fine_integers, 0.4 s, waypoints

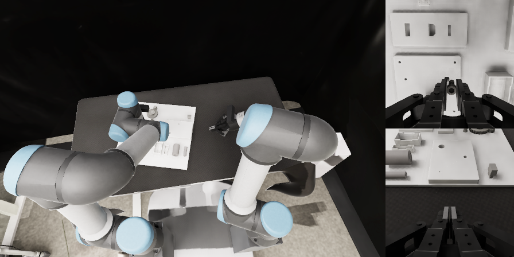R 479 -103 70, 18 77 -62, 98 -22 0, 1. L 475 258 81, 0 0 -100, -22 -98 0, 12. Camera -118 43 1085, 51 -3 -86, -10 -99 -2
47873,-10288,7013,-18921,-15141,-9232,116,47483,25768,8063,31199,-3497,-19,1156

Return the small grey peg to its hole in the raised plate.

47860,-10311,7033,-18901,-15218,-9099,0,54329,14015,7063,31561,-3557,-1549,0
